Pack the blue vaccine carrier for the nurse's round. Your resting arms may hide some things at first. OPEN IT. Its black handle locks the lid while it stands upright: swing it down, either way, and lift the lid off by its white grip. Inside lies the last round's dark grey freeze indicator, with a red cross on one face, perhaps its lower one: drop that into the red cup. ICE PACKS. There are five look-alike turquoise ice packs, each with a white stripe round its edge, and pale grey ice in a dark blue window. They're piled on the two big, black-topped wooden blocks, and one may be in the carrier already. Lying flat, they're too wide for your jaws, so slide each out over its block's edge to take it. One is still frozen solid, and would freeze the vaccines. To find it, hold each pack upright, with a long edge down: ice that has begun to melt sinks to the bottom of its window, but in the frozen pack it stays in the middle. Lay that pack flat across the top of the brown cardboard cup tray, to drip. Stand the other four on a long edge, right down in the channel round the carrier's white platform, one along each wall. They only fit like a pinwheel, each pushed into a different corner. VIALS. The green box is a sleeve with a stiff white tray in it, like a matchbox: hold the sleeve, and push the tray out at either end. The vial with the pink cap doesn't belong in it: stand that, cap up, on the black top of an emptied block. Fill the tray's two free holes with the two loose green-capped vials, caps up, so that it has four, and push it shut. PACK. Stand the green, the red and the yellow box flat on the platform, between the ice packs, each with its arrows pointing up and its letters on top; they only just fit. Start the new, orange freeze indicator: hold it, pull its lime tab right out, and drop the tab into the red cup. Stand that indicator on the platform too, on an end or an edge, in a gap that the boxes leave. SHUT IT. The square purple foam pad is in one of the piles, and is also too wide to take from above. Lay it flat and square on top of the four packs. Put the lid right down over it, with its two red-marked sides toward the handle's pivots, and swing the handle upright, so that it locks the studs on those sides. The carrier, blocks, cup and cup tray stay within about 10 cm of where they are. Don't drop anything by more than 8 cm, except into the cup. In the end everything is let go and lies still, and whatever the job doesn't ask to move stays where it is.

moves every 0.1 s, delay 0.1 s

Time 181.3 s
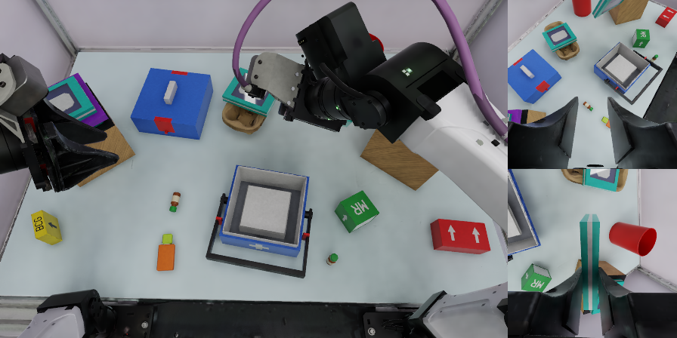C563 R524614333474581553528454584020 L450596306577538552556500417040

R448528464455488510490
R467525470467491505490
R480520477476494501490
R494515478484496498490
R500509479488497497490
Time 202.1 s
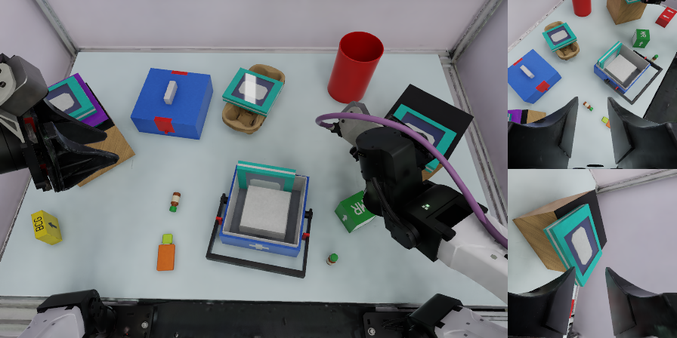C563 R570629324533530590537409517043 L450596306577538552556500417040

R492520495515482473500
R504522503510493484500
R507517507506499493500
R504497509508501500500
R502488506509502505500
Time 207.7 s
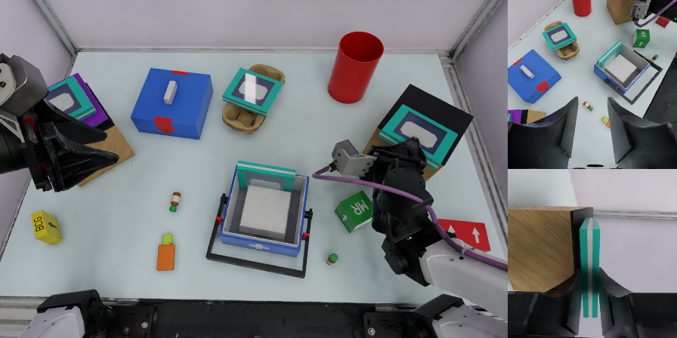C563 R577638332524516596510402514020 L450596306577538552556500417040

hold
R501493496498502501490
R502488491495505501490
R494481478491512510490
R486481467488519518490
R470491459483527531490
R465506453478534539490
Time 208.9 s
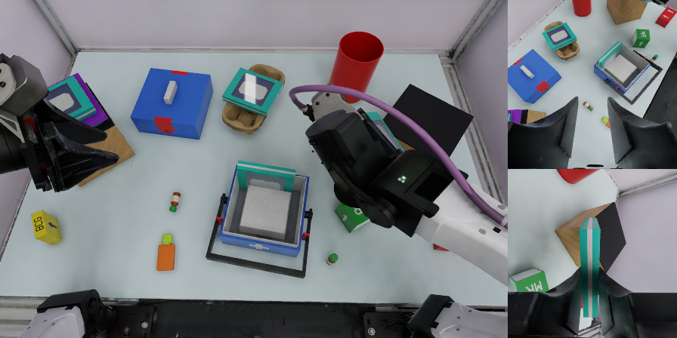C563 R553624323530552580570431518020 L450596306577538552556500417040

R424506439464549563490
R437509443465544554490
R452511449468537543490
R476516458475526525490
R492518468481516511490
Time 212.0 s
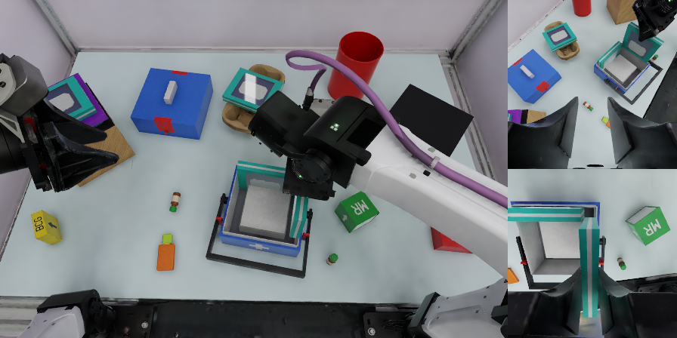C563 R522636305508591540598499482020 L450596306577538552556500417040

R497497507504500500490
R497497507504500500490
R498496507504501500490
R497497507503500500490
R497497505
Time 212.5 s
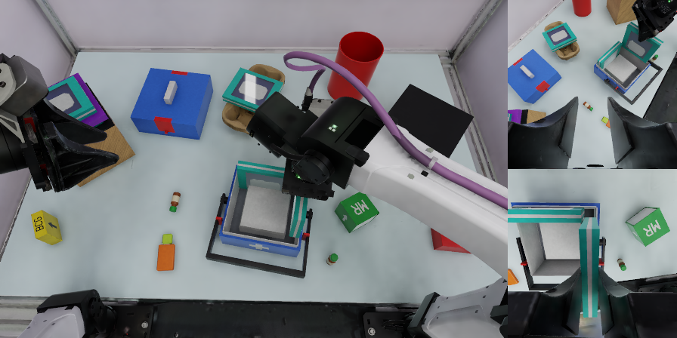C563 R522636306509591541598499482020 L450596306577538552556500417040

R497496504
R497495503
R498495502
R498496501
R499497501
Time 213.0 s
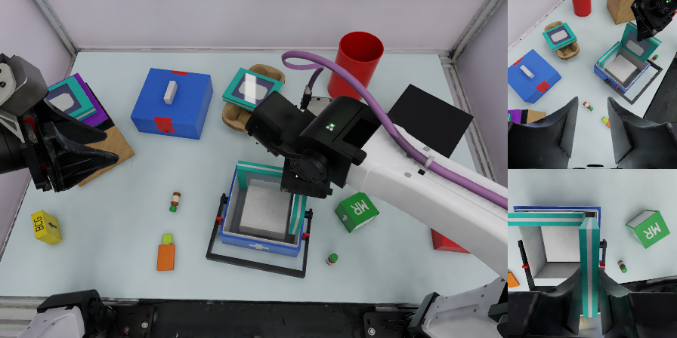C563 R522635307509590542598499482020 L450596306577538552556500417040

hold
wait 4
R499503501501500501490
R498507503502500502490
R498513503
R498519503
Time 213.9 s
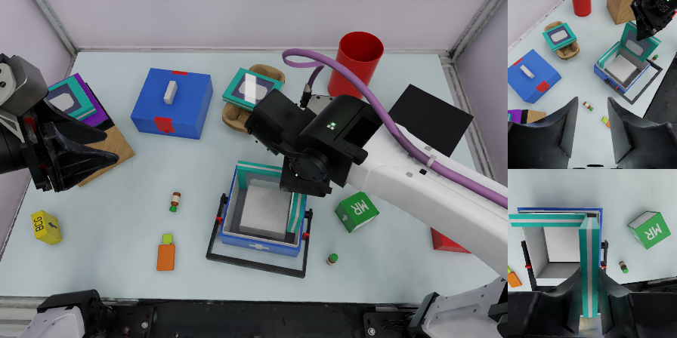C563 R521635307508590543598500481020 L450596306577538552556500417040

R499522504
R500522504
R500523505
R501524506
R499527505500500503490
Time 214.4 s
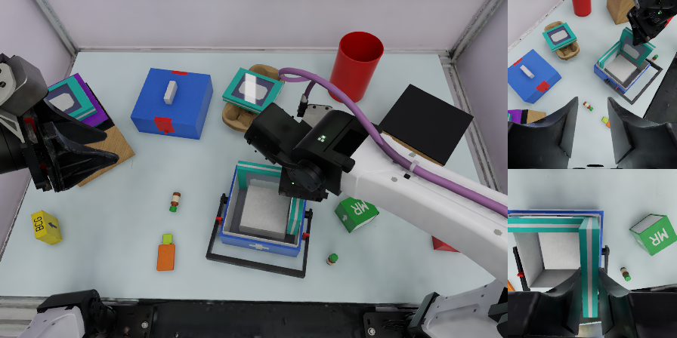C563 R521642308509590544598499482020 L450596306577538552556500417040

R499530505500500503490
R499532504
R500534504
R501528503499501502490
R503523501
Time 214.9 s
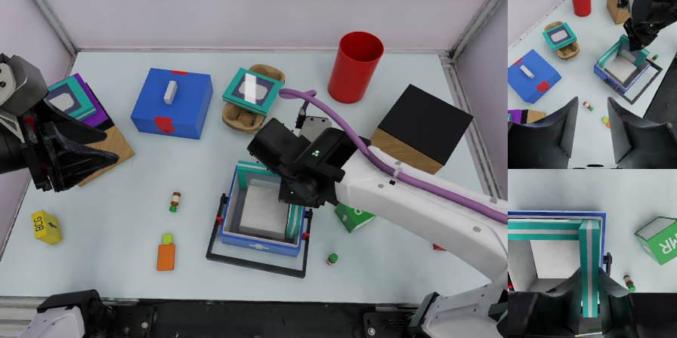C563 R522651309508590544598500483020 L450596306577538552556500417040

R503516501
R503513501
R503511501
R503510500
R503510500
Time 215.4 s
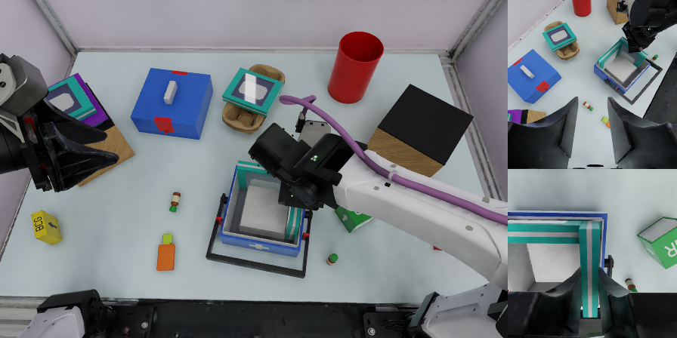C563 R521654309508590544598500482020 L450596306577538552556500417040

R503510501
R503508501
R502505500
R502503500
hold
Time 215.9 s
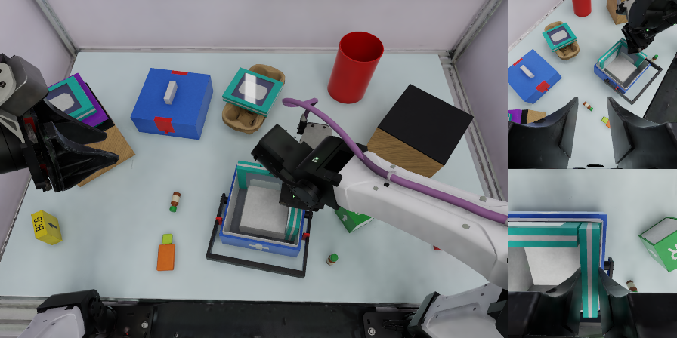C563 R522656309507590543598501482020 L450596306577538552556500417040

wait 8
R501501499500500498515
R501501499500500498515
R501501499500500499514
hold
R500499498
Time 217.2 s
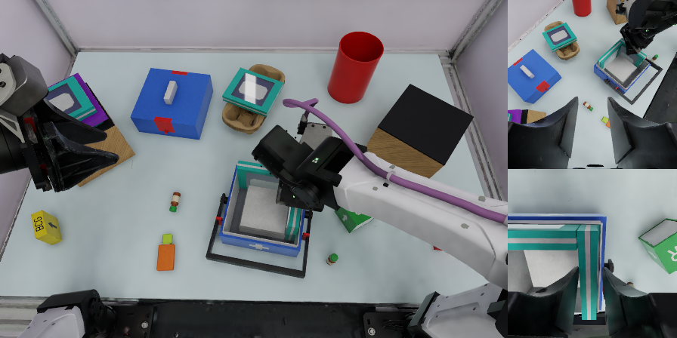C563 R522656309507590544598501482034 L450596306577538552556500417040

R500499498
R500499498
R500495498
R500492498
R502481497
R502471496499500499500
R500457498
R500448499
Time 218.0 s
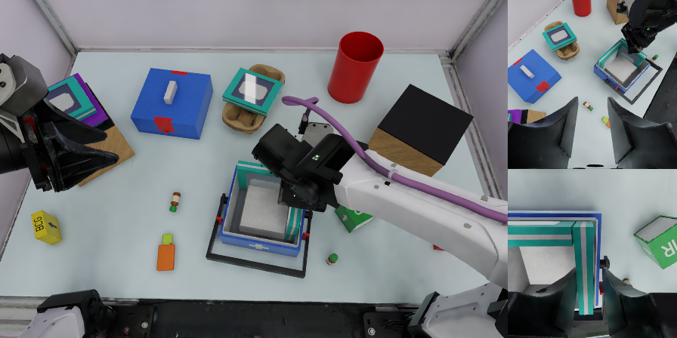C563 R523654308509590542598498482034 L450596306577538552556500417040

R500456500
R501467499500500501500
R502481497
R502488497
R500489498
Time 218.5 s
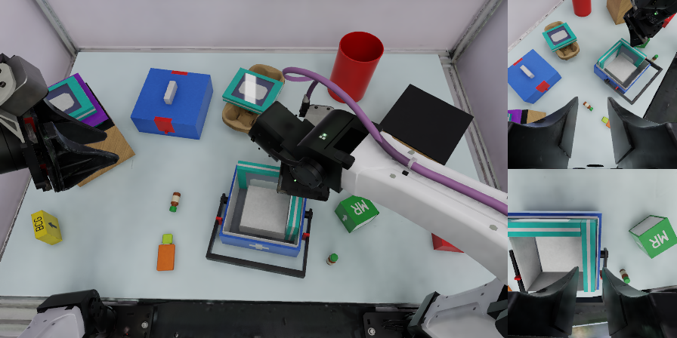C563 R522644309509590542598498482034 L450596306577538552556500417040

R498489500
R498489500
R497489501
R498492500
R499494500
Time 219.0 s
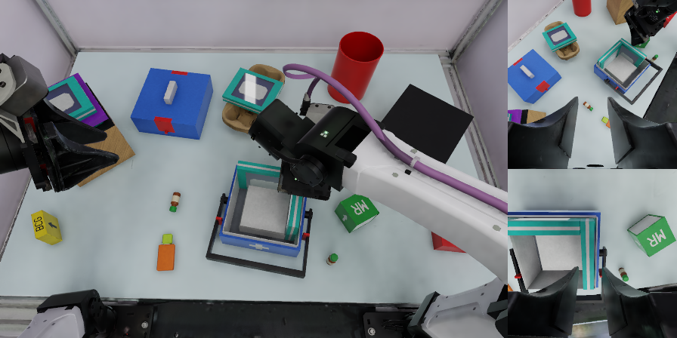C563 R522642309509590542598498482034 L450596306577538552556500417040

R500497499
R500497499
R499498499
hold
hold
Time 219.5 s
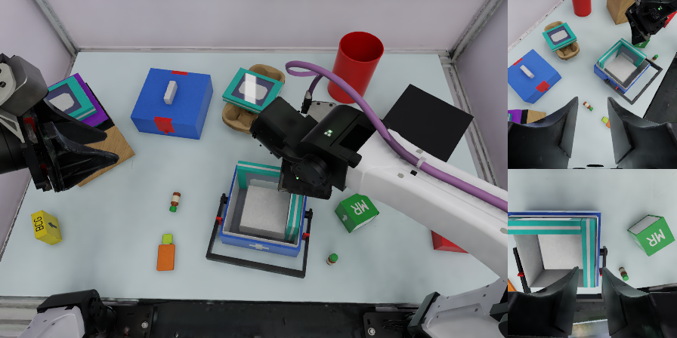C563 R522641309508590543598500482034 L450596306577538552556500417040

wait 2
R502491501505490503500 L488501513498491500500
R505482502510481505500 L475501525496482501500
R517461498520463508500 L453508545491467502500
R529445495527450510500 L435513560487455502500
R536434490534441512500 L425517568484448502500
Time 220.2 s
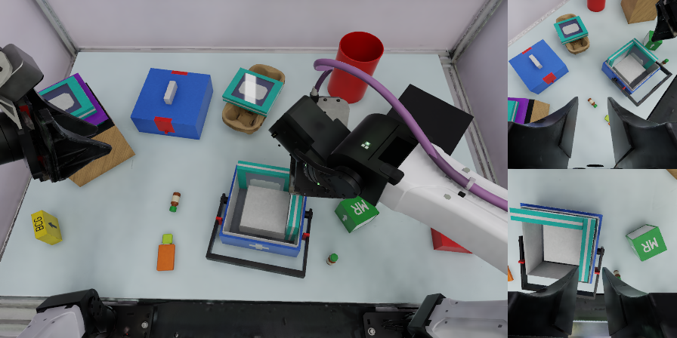C563 R526633307494585552600507500034 L443598312568542561568496427040

R534429488538435513500 L420518570483444503500
R530432486539435511500 L420518566482443503500
R525437485538437509500 L420519562481442504500
R517452491532446506500 L419519559481442504500
R511459496525452506500 L419519557481442505500
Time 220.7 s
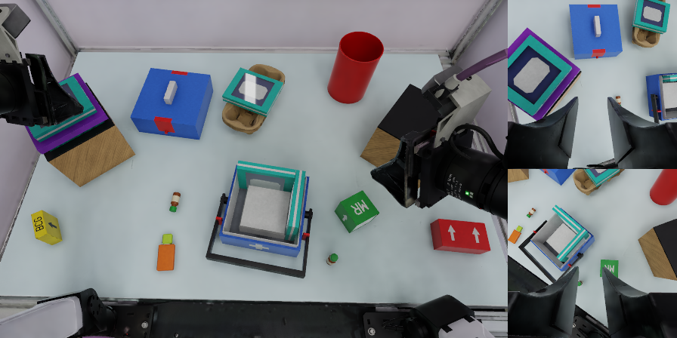C563 R549605302448552568582508556034 L418610336523564573597486481040

R506467497519462506500 L421519554482443505500
R500476499514471505500 L423520548481444505500
R492492497507480505500 L433518539483451505500
R491499498503487504500 L442514531485458505500
R493499499502492504500 L458510519490470504500
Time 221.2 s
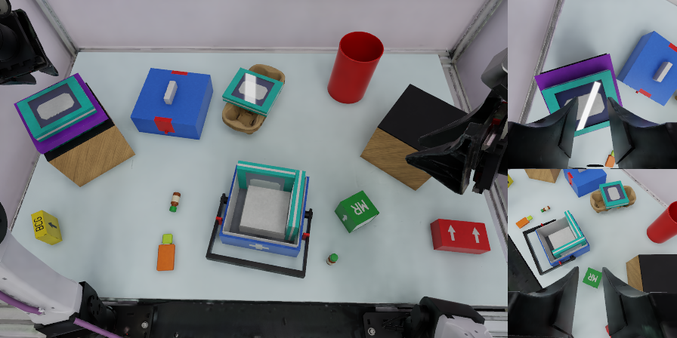C563 R555596303429540558563499578034 L394619361481580557591493540040

R495499501501495503500 L470505511494479504500
R496500502501496503500 L482502499496487503500
R496500502500496503500 L487497495498491503500
R496500502500496503500 L490496494499493503500
R496500502500496503500 L490496495499494503500
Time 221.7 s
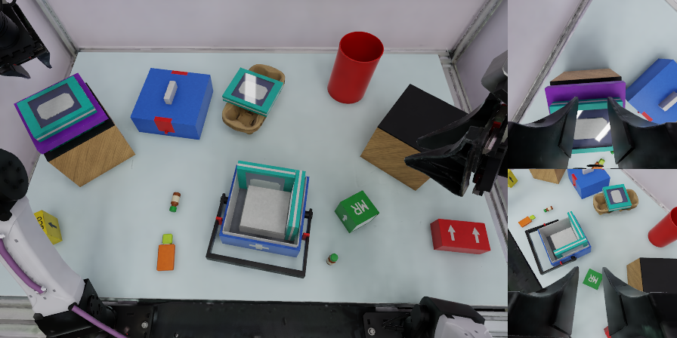C563 R554595303427539556560498580034 L387622367471584547583497556040

R497501502500497503500 L490496497500495503500
R498501503499498502500 L490495497500495503500
R499502502 L491498498500496503500
R500502502 L494499499499497502500
R500502502 L497501500
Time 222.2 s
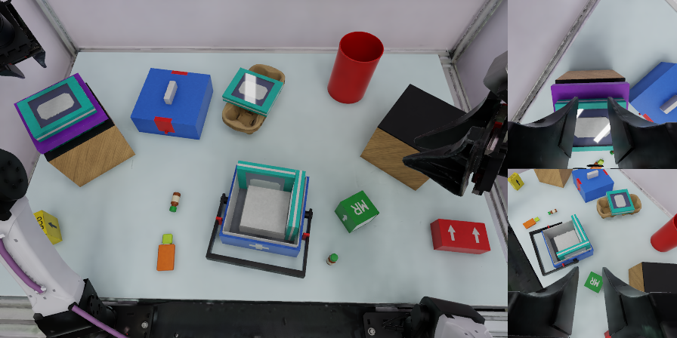C563 R553595303425537555558499581034 L385621366467583546580499559040

R501501501
hold
hold
hold
hold
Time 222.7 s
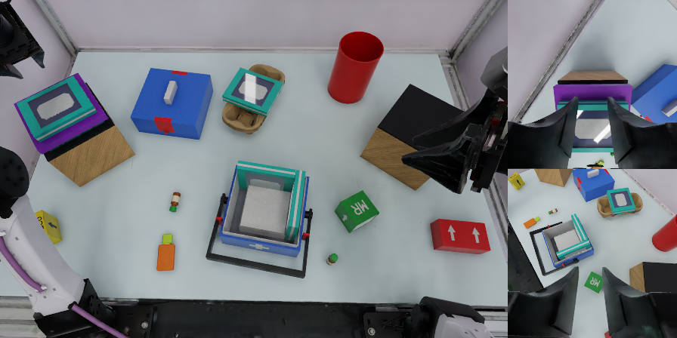C563 R553596303424537554558500581034 L384621366466583544580500561040

L500504503503501501500
L499508507505501501500
L500516507505501501500
L500510507507500502500
L503499503509500503500
L507492498510500503500
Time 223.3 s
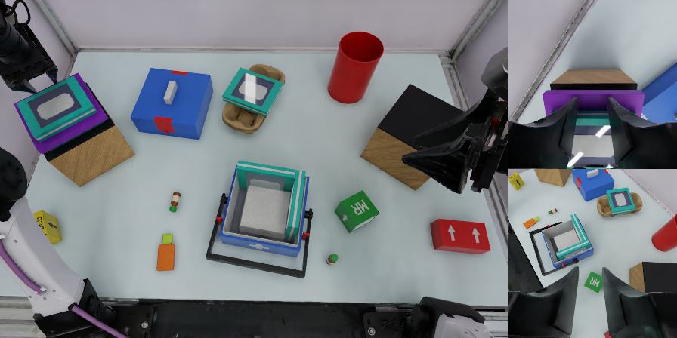C563 R553596304425537554558500581034 L385633366467586540580502560040

L512486491509500503500
L516487486507500502500
L519488481505500501500
L523490478504501500500
L522494479501502500500
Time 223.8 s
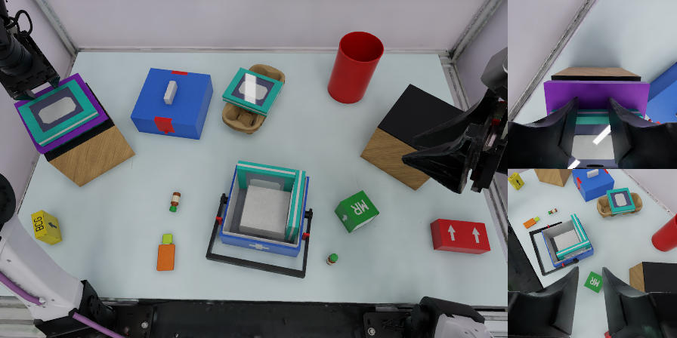C563 R553596304425537554558500581034 L387633361465583544578501562040

L521497480499503499500
L515498487
L512500490
L510499492
L510499492
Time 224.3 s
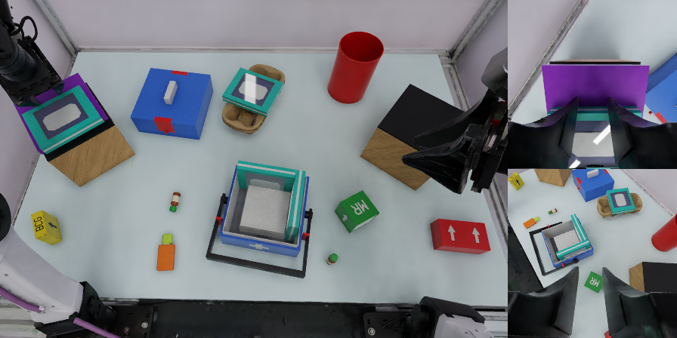C563 R553595303425537554558500581034 L390632357465582544579500562040

L510498493
L510498493
L509499493
L507499495
L504500497
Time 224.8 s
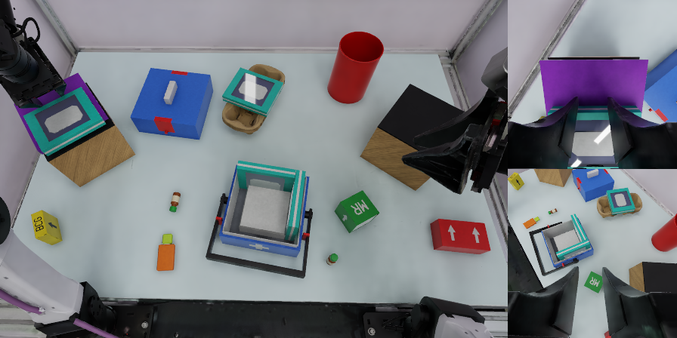C563 R553595303425537554558500581034 L392632356465582545579501561040

L502501499
hold
hold
L499489499498501500500
L497477497497502501500
L500454501500509508500
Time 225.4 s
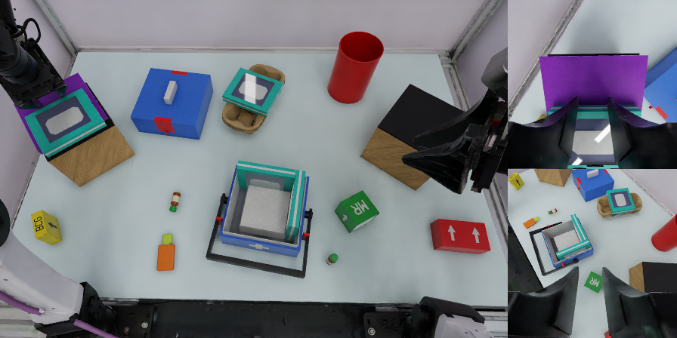C563 R553595303425537554558500581034 L393629353467584543580501560040

L502439508504517515500
L513448509506531529500
L520457506507541541500
L525467495508545550500
L523462493513546555500
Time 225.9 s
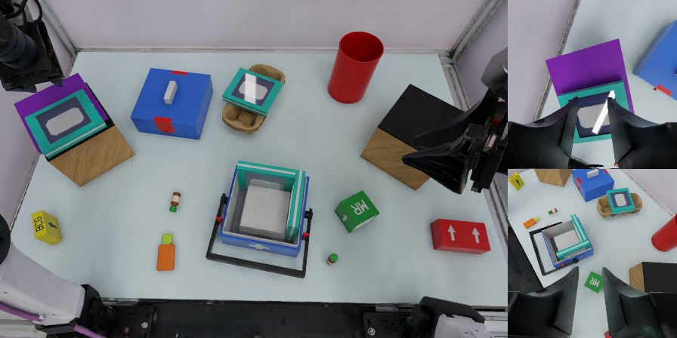C563 R553595303425537554558500581034 L401618352467577555593517533040

L518461491517543558500
L517462489519540560500
L516468483520535562500
L516471477521532563500
L515481469524527562500
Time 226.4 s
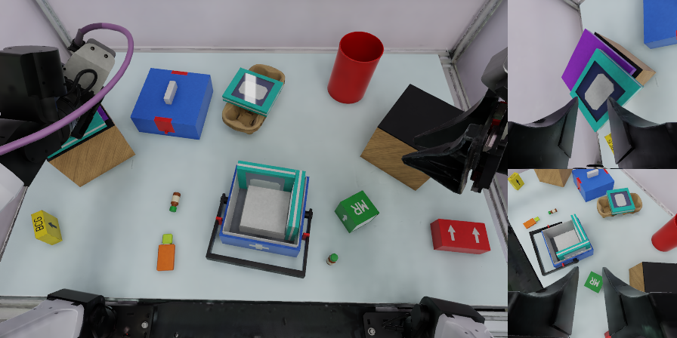C563 R553595303425537554558500581034 L414618338471550582570569482040

L515487463526523560500
L506502478523515545500
L498512495518509530500
L489507509513500516500
L488507512508497508500
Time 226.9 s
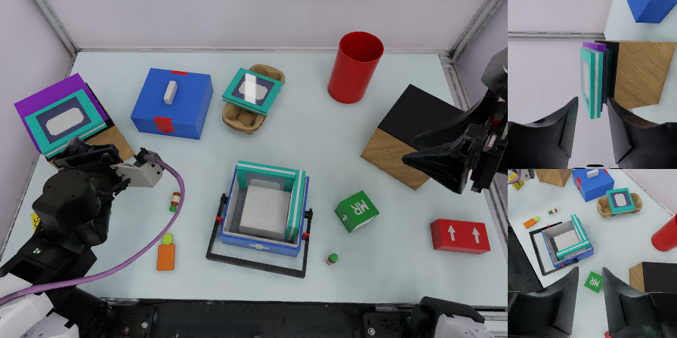C563 R553595303425537554558500581034 L420630324481523596515597480040

L493492510508498503500
L496481509510499500500
L497479507510499499500
L497482506508499499500
L497484505507499499500
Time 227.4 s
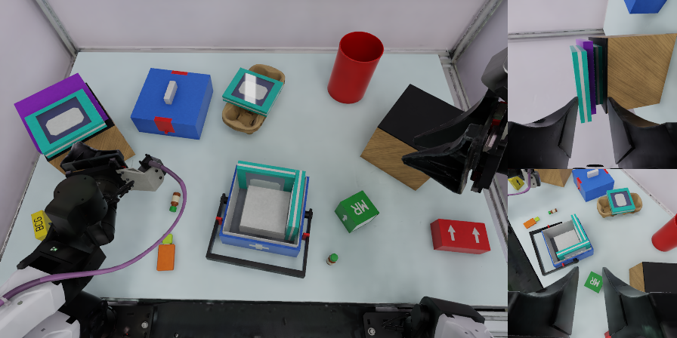C563 R553595303425537554558500581034 L418635326479522595510597480040

L497485505507499500500
L497486505506499500500
L499488504505499500500
L500493503503499500500
L501495502
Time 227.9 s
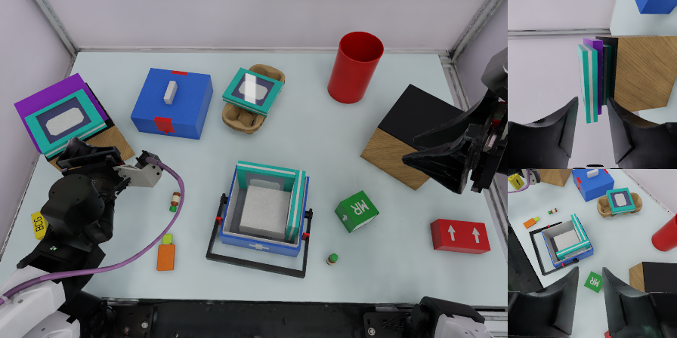C563 R553596303425537554558500581034 L417632327479517596510598485040

L501496501
L501497501
L500497500
L500498500
L500498500
L500498500
hold
